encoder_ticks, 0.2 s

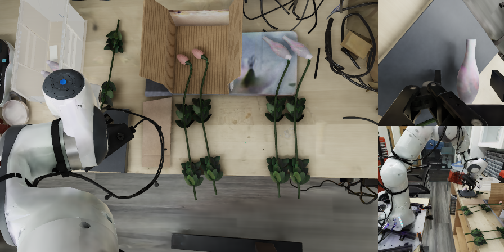R joints 21 38 10 -100 21 132 -27, 516 385 54, -26 27 -93, -62 69 38, 67. Camera 469 -8 865, 12 15 -98, 2 -99 -15
2291,2482,2163,911,2283,3545,1736,67

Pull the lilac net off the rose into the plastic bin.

2288,2488,2167,919,2286,3546,1732,29
